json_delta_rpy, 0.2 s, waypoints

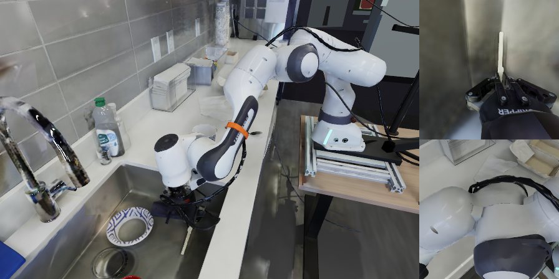R 439 568 31, -16 -1 -99, 99 5 -16, 15. Camera 214 1039 742, 26 -78 -57, -95 -32 0

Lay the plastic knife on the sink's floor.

{"arm": {"position": {"x": 3.4, "y": 0.4, "z": -5.8}, "rotation": {"roll": 0.2, "pitch": -2.4, "yaw": -1.5}, "grip": 0.00}}
